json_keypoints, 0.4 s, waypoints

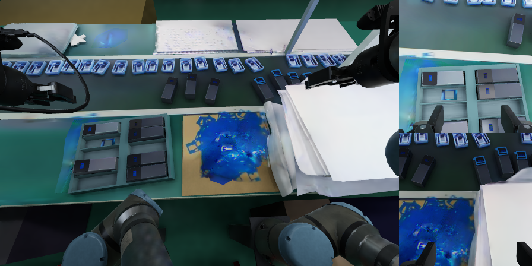R 378 -343 427, 50 1 -87, 3 -100 1, 88. L 373 357 394, 46 0 -89, 6 -100 4, 67. Camera 72 -1 750, 47 -3 -88, -4 -100 1
{"right": {"points": [318.3, -343.8, 531.6, 376.3, -289.2, 426.9, 379.5, -396.8, 427.9]}, "left": {"points": [318.5, 357.4, 500.5, 375.9, 314.0, 395.2, 370.3, 400.4, 392.1]}}

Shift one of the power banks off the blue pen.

{"left": {"points": [308.6, 364.9, 409.8, 374.7, 345.8, 302.4, 322.5, 414.2, 293.0]}}
